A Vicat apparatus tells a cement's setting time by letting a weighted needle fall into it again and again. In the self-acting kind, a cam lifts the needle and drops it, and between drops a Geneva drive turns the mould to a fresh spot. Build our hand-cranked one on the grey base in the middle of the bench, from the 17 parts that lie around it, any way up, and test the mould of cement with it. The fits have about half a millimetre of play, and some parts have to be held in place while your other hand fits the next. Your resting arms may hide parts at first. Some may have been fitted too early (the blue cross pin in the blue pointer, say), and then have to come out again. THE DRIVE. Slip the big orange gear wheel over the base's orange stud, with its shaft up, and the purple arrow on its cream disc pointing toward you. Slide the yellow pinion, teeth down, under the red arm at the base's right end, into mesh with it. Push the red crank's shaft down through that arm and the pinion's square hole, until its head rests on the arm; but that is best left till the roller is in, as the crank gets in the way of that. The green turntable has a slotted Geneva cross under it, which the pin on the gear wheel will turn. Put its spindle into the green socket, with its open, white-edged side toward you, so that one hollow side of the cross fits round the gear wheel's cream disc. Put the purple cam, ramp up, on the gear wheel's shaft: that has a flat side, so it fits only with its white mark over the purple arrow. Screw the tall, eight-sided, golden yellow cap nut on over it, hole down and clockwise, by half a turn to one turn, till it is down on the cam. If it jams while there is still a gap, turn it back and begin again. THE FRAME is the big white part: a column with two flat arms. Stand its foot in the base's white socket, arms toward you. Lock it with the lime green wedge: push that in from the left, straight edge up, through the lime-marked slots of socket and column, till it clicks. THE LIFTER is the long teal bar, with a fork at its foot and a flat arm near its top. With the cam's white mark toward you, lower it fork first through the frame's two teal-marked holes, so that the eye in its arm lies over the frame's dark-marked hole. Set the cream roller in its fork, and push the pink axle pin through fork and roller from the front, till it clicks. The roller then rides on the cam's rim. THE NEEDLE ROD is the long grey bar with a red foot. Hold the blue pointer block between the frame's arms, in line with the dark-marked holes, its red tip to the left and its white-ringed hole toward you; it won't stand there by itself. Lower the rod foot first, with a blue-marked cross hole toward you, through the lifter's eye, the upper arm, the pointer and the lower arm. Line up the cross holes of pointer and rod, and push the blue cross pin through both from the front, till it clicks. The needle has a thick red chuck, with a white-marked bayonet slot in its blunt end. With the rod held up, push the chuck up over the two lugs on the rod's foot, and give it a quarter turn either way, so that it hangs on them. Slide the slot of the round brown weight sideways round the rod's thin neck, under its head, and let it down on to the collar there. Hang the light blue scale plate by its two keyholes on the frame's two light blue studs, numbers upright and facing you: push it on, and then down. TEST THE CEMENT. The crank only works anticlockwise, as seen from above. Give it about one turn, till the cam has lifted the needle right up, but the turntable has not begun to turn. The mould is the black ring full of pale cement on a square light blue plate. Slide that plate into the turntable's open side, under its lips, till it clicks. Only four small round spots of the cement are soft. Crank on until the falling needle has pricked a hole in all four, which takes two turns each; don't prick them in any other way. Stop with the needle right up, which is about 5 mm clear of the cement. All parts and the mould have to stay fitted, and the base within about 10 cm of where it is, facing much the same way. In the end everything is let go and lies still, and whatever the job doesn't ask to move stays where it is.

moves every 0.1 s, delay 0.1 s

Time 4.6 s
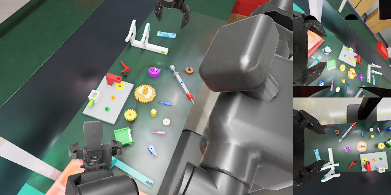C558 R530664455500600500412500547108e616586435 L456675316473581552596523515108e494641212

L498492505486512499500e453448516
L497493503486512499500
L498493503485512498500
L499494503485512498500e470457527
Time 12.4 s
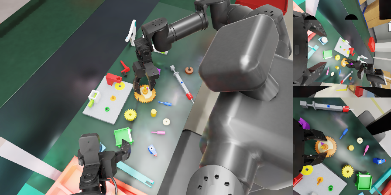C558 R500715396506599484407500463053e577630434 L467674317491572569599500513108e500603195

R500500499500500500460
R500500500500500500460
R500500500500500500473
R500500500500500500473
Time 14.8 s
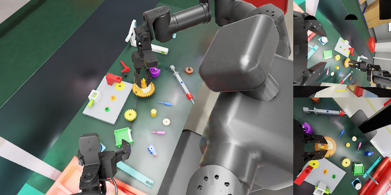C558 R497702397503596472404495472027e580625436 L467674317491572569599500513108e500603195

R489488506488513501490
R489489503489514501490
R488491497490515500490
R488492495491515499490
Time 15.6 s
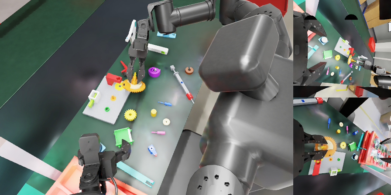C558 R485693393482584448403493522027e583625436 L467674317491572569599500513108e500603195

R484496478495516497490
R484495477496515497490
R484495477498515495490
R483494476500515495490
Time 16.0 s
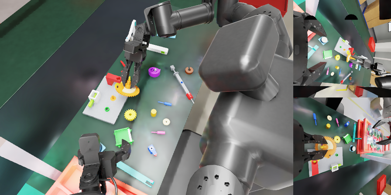C558 R480692387475582449410500543027e580627435 L467674317491572569599500513108e500603195

R481493477502515495490
R482493479503515494490
R481496484505514494490
R481498489506513494490
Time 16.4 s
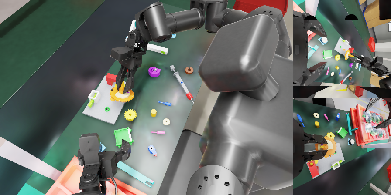C558 R473691380472587459423505563027e568631431 L467674317491572569599500513108e500603195

R481503497507513493490
R481506503508512492490
R481509508509512492490
R482510511509511492490
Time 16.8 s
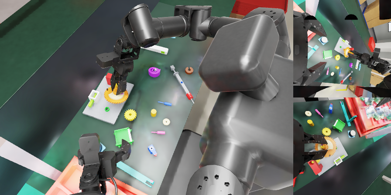C558 R465694381476594476439505579027e551632422 L467674317491572569599500513108e500603195

R489505509506507495490
R490504509506506496490
R492509508506506495490
R492509507505505496490
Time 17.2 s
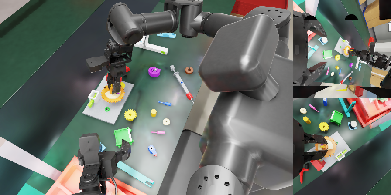C558 R461697385482597487448502586027e542625418 L467674317491572569599500513108e500603195

R495506504503503498490
R499507501
R499507499e497491501
R500509499e497489502
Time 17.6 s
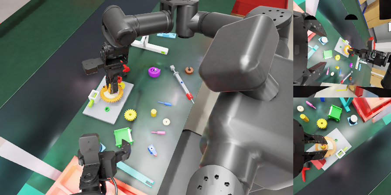C558 R459700385483598488450502587027e538623416 L467674317491572569599500513108e500603195

R500508506502501499490
R500508505
R500507500
R500505498e498493500
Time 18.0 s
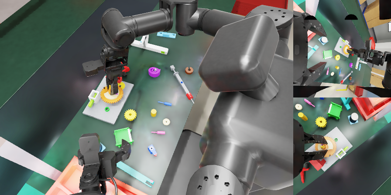C558 R459702387484598490451501587027e538621417 L467674317491572569599500513108e500603195

R500503499e498492501
R500501504
R500501503
hold
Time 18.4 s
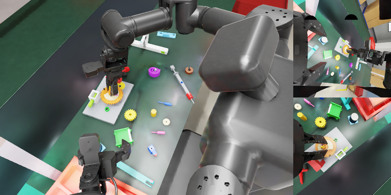C558 R459703386484598490451501587027e537619417 L467674317491572569599500513108e500603195

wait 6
R500503500
R500506500501500499490
R501505500
R501504498e497489501
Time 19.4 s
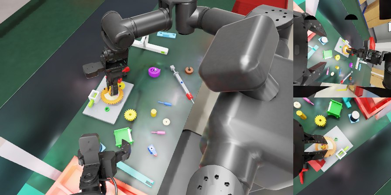C558 R459705387484598491451500587027e537619417 L467674317491572569599500513108e500603195

R500504498e497487502
R500504503
R501504502
hold
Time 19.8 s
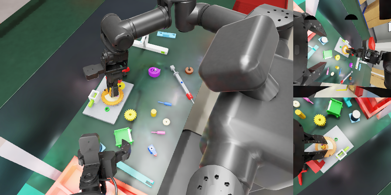C558 R459707387485598491451500587027e537617417 L467674317491572569599500513108e500603195

hold
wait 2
R500504500
R500507500
R500506500
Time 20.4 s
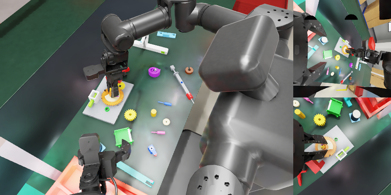C558 R459708387485598491451500587027e537617417 L467674317491572569599500513108e500603195

R500506499
R500507499e497494499
R500507500e497493500
R500504501
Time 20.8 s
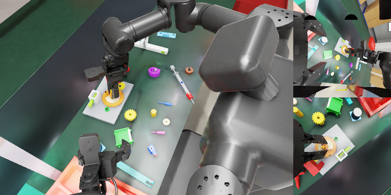C558 R459711387485598491451500587027e537617417 L467674317491572569599500513108e500603195

R500505500
R500503499
hold
hold
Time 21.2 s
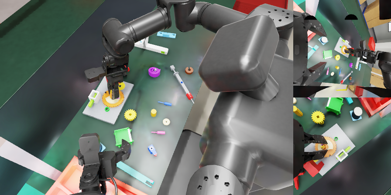C558 R459712387485598491451500587027e536617417 L467674317491572569599500513108e500603195

hold
R500501500500500500516
R500501500500500500516
R500501500500500500514
R500500499500500500506
hold
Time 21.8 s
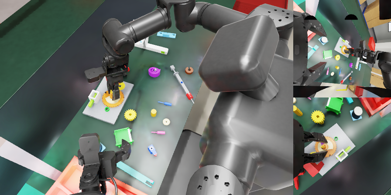C558 R459712387484598491451500587040e536617417 L467674317491572569599500513108e500603195

hold
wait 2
R501494500
R502488501
R502475503
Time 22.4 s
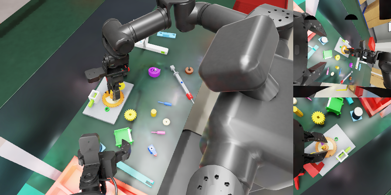C558 R460710386485598491451501587041e537615417 L467674317491572569599500513108e500603195

R503466505
R502461505
R502461506e503472509
R500476505e502478505
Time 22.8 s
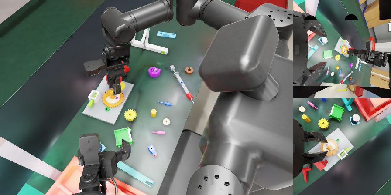C558 R462699387485598490451501587041e538611420 L467674317491572569599500513108e500603195

R498491507
R501500503
hold
hold
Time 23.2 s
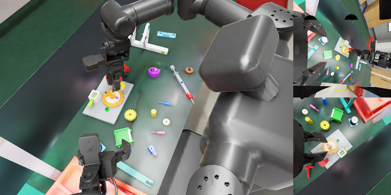C558 R462695388485598491451500587041e540606422 L467674317491572569599500513108e499604196

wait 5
R511495509498500503540 L504512505497498500486
R522490517496500507540 L509524510494497499486
R527488523495501509540 L517528513493498498488
R519493514496501506540 L511518508495499498494
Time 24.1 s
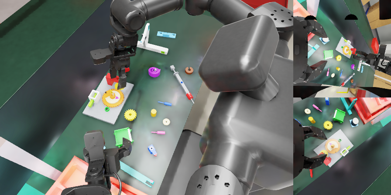C558 R469691394477596486451500587078e551606430 L469681320489576564599500517095e494606199

R519493514497501506528 L511518508495499498500
R522489516496500509518 L509524510493497499500
R528488523495501509507 L514529513493497498500
R520492515497501506500 L508519508495498499500
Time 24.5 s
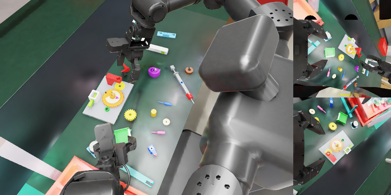C558 R477687400466592481452501588107e570606438 L473690324488582557598500521094e485611206

R519492514497500506500 L508519507495499498500
R522489516496500508500 L507523510495498499500
R528489524496502509500 L510527511494498498500
R520493515497501506500 L507519506495498498500
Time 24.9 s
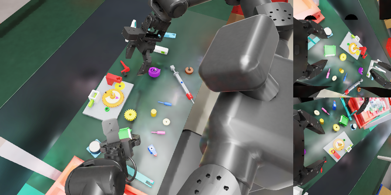C558 R484683406458588477452500588107e587605441 L476697327488585551597500523094e479616213

R521494515497501506500 L502514507
R524490516496500508500 L499515508
R529491523496501507500 L500517508e497515510
R520495515497501505500 L500513505e499512507
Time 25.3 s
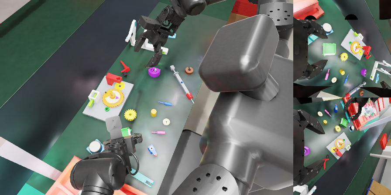C558 R494678413447580471453500588107e608602439 L477705330489587548597499524094e475620219

R517497513498501504500 L500505502
R516495510498500504500 L498501501
R515496512498501504500 L498500501
R512497509498501503500
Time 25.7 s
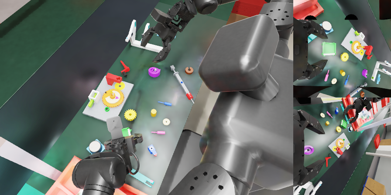C558 R500675418441575469453500588107e620600435 L477706331489587548597499524094e475622220

R511499508499501502500
R508499506499500502500
R507500505
R507500506499500501500
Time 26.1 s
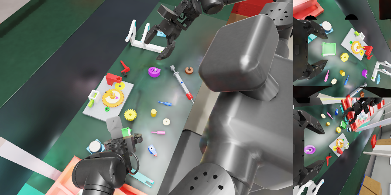C558 R503674420439573468454500589107e625598432 L477706331489587548597499524094e475622220

R506498505499501502500
R507499506499501502500
R505500503
R503502502
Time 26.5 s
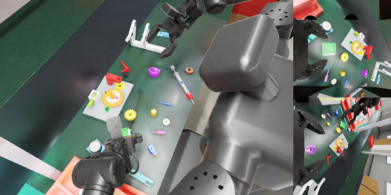C558 R505673422437570467454500589107e628598431 L477706331489587548597499524094e475622220

hold
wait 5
L499507505
L498512509
L500512506499500500500
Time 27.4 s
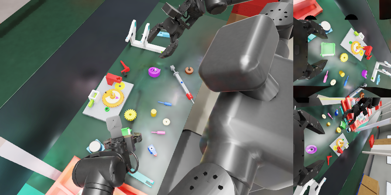C558 R505674422437571467454500589107e628598431 L476708333489587548597499524094e475624221

L500511504
L499510504
L500509503
L500508503
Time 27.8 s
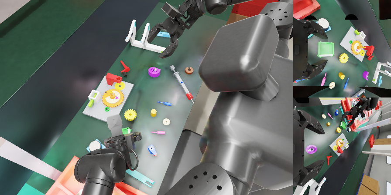C558 R505674422437571467454500589107e628598431 L476712335488587548597500524094e474626224

L501506502
L500506501
L500507502
L501507502
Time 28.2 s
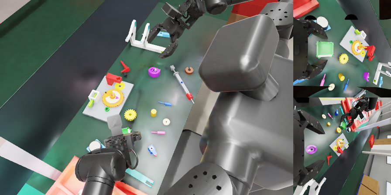C558 R505674422437571467454500589107e628598431 L475714336488587548597500524094e473627226

L501504501
L501502500
hold
hold
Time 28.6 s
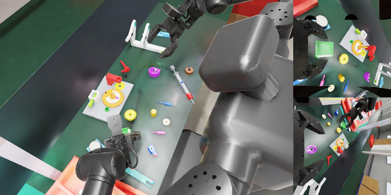C558 R505674422437571467454500589107e628598431 L475715337488587548597500524094e473628226

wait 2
L501501499499500499460
L501501500499500499460
L499500500500500500460
L499499500500500500460
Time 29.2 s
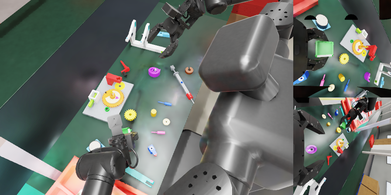C558 R505674422437571467454500589107e628598431 L475715337489587547597499524068e473628227

L500499500500500500460
L501500500500500500460
L500500500500500500460
L500489500
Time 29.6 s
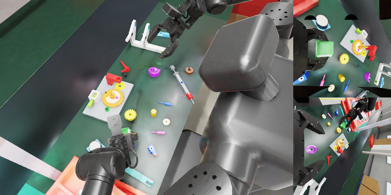C558 R505674422437571467454500589107e628598431 L475715337489588547597499524068e473627227

L500480500
L498474502
L498474501
L498484501
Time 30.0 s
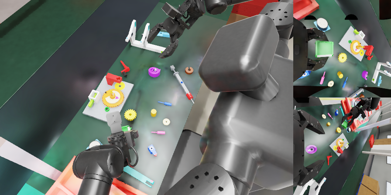C558 R505674422437571467454500589107e628598431 L476707336490588547597499524068e472625226

L497494501
hold
hold
L492499513500506500490
L484498526500512500490
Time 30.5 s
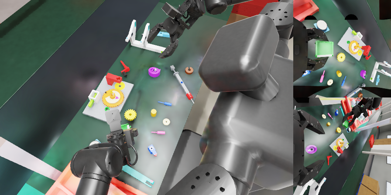C558 R505674422437571467454500589107e628598431 L476706338492588547598498520068e471624228

L481496525501509501490
L481496524501509501490
L482498528500512500490
L483498524500510501490
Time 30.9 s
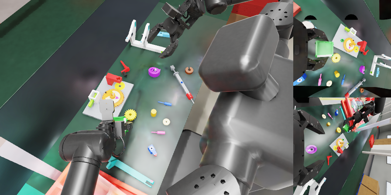C558 R505674422437571467454500589107e628598431 L470705348499587549600498505068e467624236

L482499523500510501490
L482500527500512500490
L484498524500509500490
L483498523500510500490
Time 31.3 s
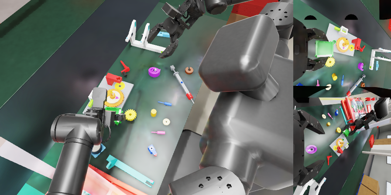C558 R505674422437571467454500589107e628598431 L464704359507587549599499489068e463622248

L483499525500512500490e496500529
L483498524500509501490e498501527
L487501520500507500490
L489503516500506500490
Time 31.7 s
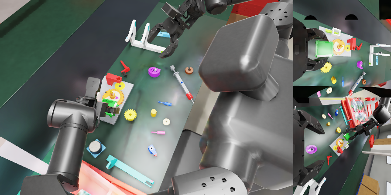C558 R505674422437571467454500589107e628598431 L458703368514587547596499474068e462622258

L490504512500505500490
L492504509500504500490
L495506505
L498507501
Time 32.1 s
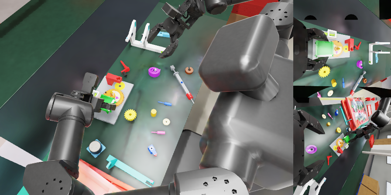C558 R505674422437571467454500589107e628598431 L454705373517587547594499467068e461622265

L500508500
L500509500
L500509501
L500507500
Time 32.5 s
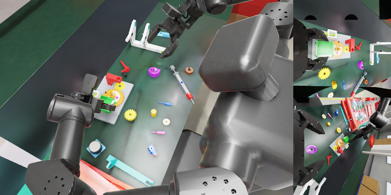C558 R505674422437571467454500589107e628598431 L454708373517587546594499467068e462623266

L501504500
hold
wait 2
L500504501500501500490
L499507501
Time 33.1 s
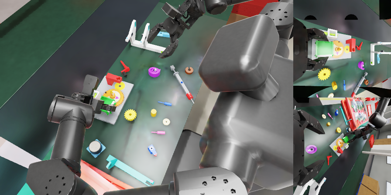C558 R505674422437571467454500589107e628598431 L454709373517587546594499466068e462624266

L500506500
L500505499
L501504500
L501504499
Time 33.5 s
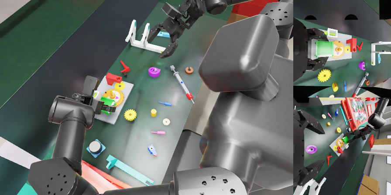C558 R505674422437571467454500589107e628598431 L454711373518587546594499466068e462624267

L500504500
L499503500
hold
hold
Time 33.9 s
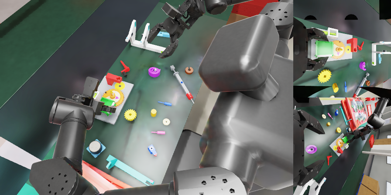C558 R505674422437571467454500589107e628598431 L454712373518587546594499466068e463625267

hold
L501503500
L501506500
L500508500
L500508500
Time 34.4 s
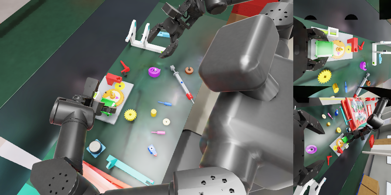C558 R505674422437571467454500589107e628598431 L454713373518587546594499466068e463626267

L500507500
L500504500
hold
hold
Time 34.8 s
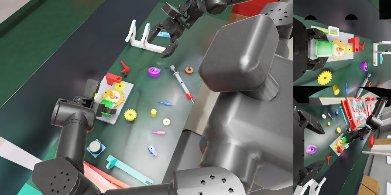C558 R505674422437571467454500589107e628598431 L454715373518587546594499466068e463627268

hold
L500501500500500501516
L500501500500500501516
L500501500500500500514
L501500500500501500507
